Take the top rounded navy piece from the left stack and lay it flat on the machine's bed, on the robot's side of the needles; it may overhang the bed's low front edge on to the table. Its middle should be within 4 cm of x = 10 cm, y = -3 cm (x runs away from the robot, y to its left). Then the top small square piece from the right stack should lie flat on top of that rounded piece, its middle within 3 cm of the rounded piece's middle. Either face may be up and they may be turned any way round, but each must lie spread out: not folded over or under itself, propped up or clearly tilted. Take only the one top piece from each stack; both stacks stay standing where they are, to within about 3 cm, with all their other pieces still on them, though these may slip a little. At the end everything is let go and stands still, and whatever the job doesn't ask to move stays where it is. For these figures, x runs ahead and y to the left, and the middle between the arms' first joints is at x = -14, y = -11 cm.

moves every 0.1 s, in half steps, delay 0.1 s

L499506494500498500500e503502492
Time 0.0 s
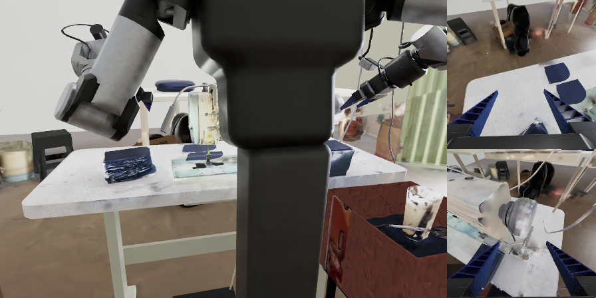C516 R607534494450557565580500560104e633478385 L420537500502560580600501497104e435522389

L493524477498490498500e514504472
L490548450495482495500e531506446
L485562425493476495500e544504422
L482566406495470495500e557498406
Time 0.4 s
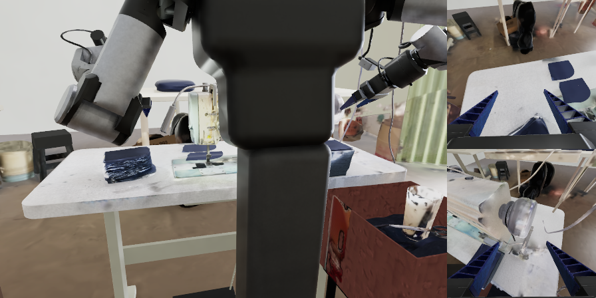C516 R607534494450557565580500560104e633478385 L417545491494562578600499509104e441522379

L482562392495466495500e567488397
L482554382492466497500e571476398
L484540382494468499500e572466404
L485526388496470499500e572460414
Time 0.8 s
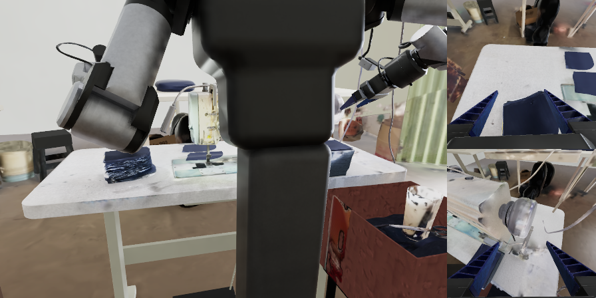C516 R607534494450557565580500560104e633478385 L412557465474565571593498536104e455518359

L489514403498474502500e563460431
L491504426497480504500e550466451
L497502455498488502500e531478472
L500498486e512492490
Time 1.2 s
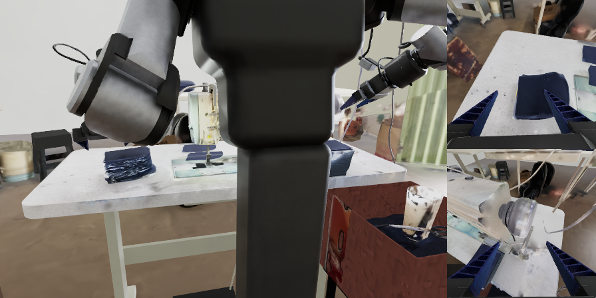C516 R607534494450557565580500560104e633478385 L410558452465566567588500547104e464512349

L502500498
hold
hold
hold
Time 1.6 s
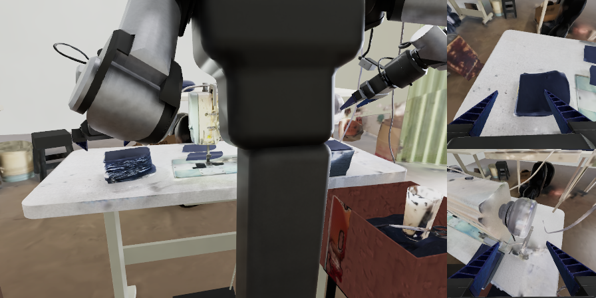C516 R607534494450557565580500560104e633478385 L411558452464566567588500547104e465512349

hold
L498510500500498500477
L498518500500498500477
L500516500500500500487e481488491
L498512500500500500475e476484488
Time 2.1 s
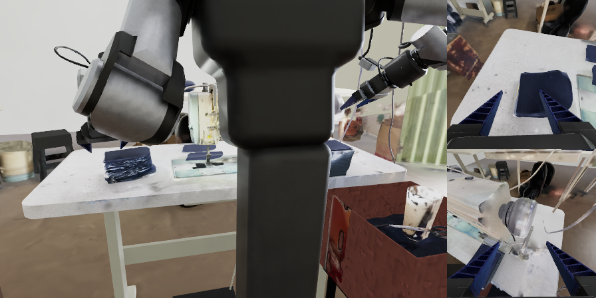C516 R607534494450557565580500560104e633478385 L410560453464565567587499549081e465512349

L498516498498500500477
L498516498498498500488
L500512500
L500510502500500500483e481490493
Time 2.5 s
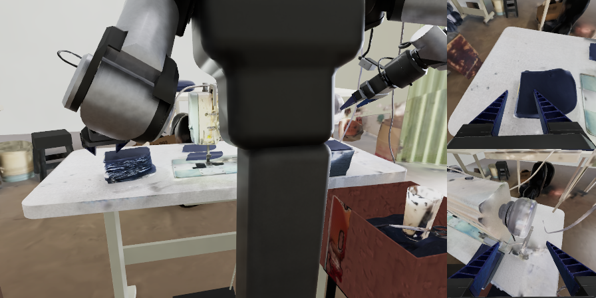C516 R607534494450557565580500560104e633478385 L410563452463566566587500549059e463510348

L500512502500500500483e477486492
L500512498500502500491
L500508498500500500493
L500504498498500500494
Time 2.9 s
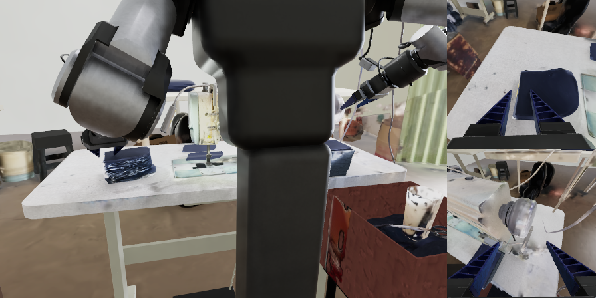C516 R607534494450557565580500560104e633478385 L410564452463565566587500549039e460509347

L500502498498500500461e488494498
L500502500500500500463e488494496
L500502500500500500478
L500502498500500500491
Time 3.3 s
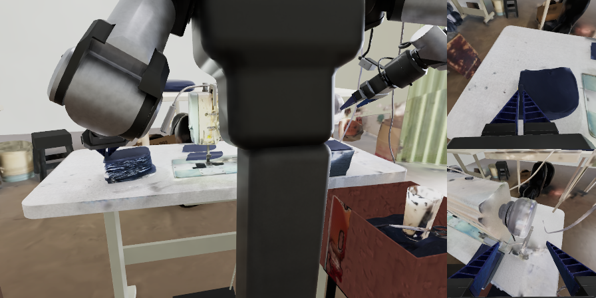C516 R607534494450557565580500560104e633478385 L410564452463565566587500549010e460509347

L500500498500500500492
L500500500500500500492
hold
hold
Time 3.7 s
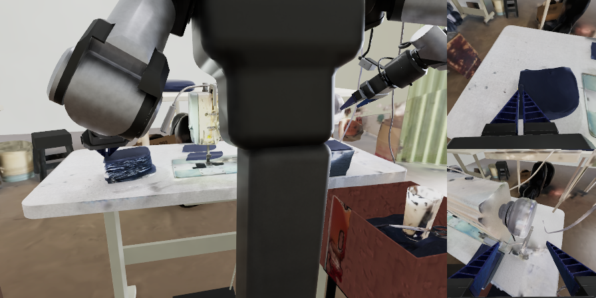C516 R607534494450557565580500560104e633478385 L410564452463565566587500549010e460509346

hold
hold
L506476501499514496492
L510452502498528490492
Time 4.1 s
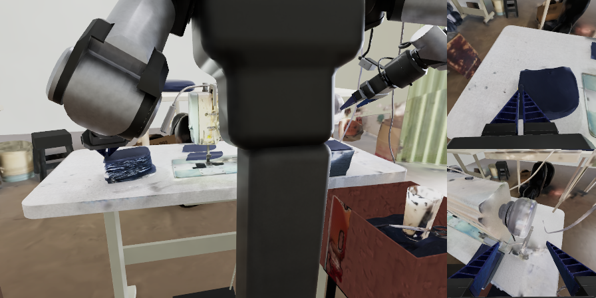C516 R607534494450557565580500560104e633478385 L411563452468567567589497546010e454504345

L506438499497532491492
L509440497497532491492
L511440496499532492492
L509440493499530492492
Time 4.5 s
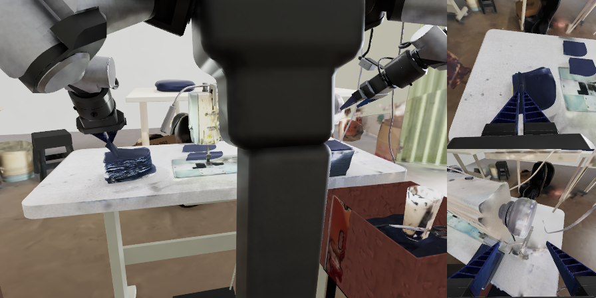C516 R607534494450557565580500560104e633478385 L415549453494569572597488520010e434479342

L513444484497530491492
L516444478497530491492
L516446472496530489492
L519440471498530490492
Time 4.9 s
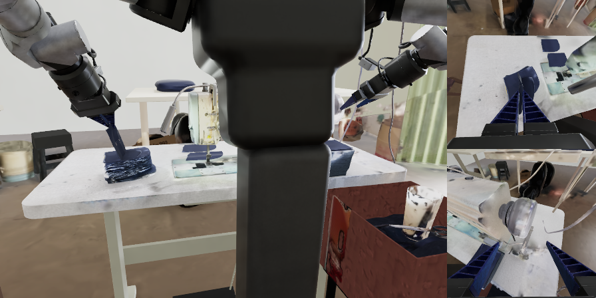C516 R607534494450557565580500560104e633478385 L420539449514570570598481500010e427462343

L521436469500530490492e521518483
L523436469500530488492
L508462485501516494492
L496488497
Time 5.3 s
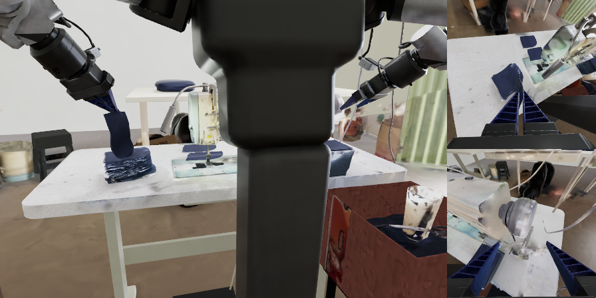C516 R607534494450557565580500560104e633478385 L424528443532569565595474482009e429463341

hold
hold
hold
hold
